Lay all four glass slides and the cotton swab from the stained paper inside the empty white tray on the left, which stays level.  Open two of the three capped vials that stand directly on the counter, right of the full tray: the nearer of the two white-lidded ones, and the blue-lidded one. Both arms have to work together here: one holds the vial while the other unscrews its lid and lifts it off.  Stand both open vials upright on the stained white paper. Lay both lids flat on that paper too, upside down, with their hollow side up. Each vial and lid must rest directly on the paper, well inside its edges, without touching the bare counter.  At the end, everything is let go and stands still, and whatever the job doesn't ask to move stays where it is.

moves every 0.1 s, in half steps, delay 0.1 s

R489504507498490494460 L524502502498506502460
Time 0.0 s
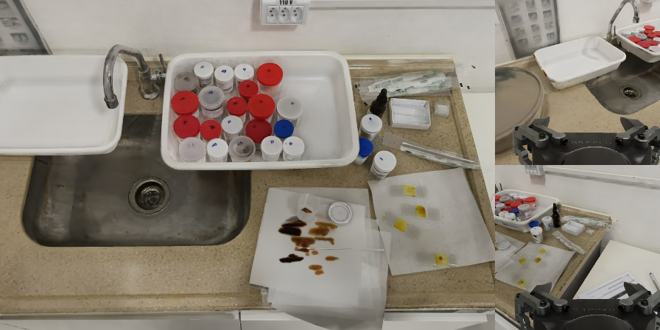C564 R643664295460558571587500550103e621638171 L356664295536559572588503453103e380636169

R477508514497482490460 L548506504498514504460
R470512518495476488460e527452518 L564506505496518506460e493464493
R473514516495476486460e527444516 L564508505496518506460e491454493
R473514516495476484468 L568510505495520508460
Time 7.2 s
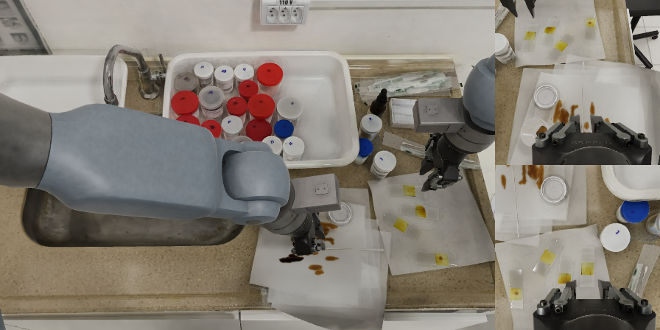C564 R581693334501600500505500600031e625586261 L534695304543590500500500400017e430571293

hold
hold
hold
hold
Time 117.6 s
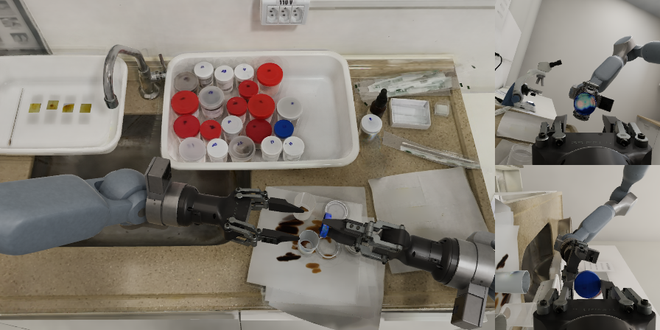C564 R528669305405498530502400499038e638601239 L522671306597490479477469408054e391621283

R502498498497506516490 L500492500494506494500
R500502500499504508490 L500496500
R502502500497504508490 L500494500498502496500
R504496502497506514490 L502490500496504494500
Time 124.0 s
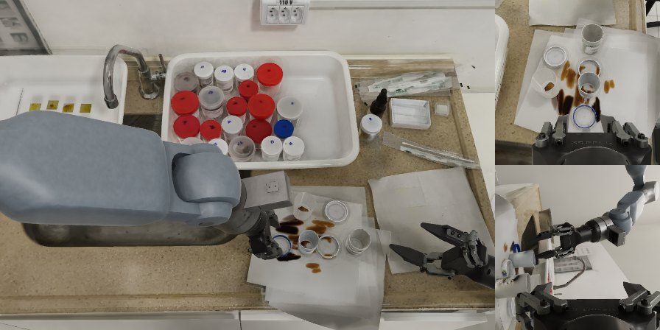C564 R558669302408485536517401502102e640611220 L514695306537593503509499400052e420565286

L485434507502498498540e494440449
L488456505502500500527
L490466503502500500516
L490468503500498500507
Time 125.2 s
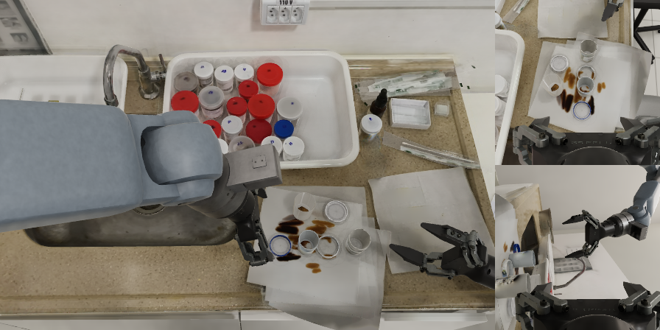C564 R558669302408485536517401502102e640611220 L510677305537593503509499400103e420548271

L498492504
L500496502
hold
hold
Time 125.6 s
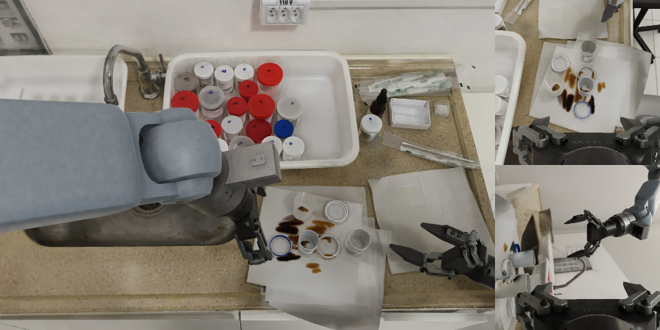C564 R558669302408485536517401502102e640611220 L509676305537593503509499400103e421547269

L500498504
L500498504
L500498504
hold
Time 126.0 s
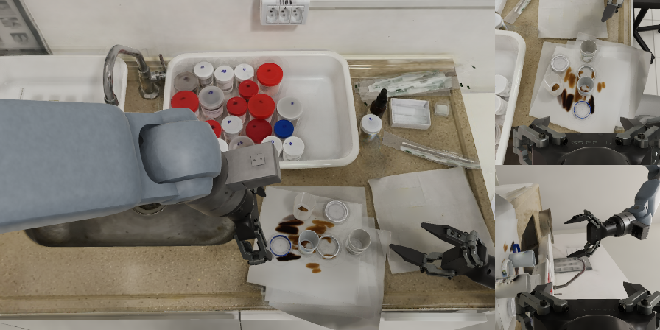C564 R558669302408485536517401502102e640611220 L509676305537593503509499400103e421547269

hold
hold
hold
hold
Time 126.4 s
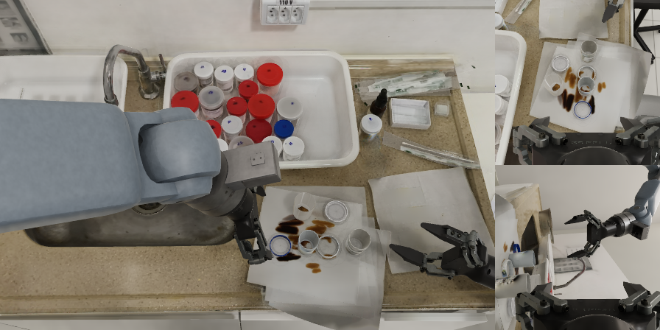C564 R558669302408485536517401502102e640611220 L509676306537593503509499400103e420547269

hold
hold
hold
hold
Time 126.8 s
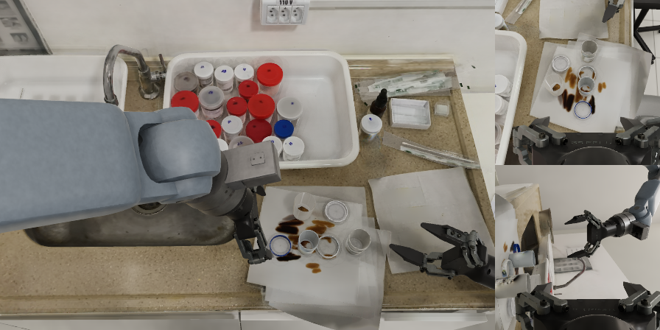C564 R558669302408485536517401502102e640611220 L509676306537593503509499400103e420547269

done
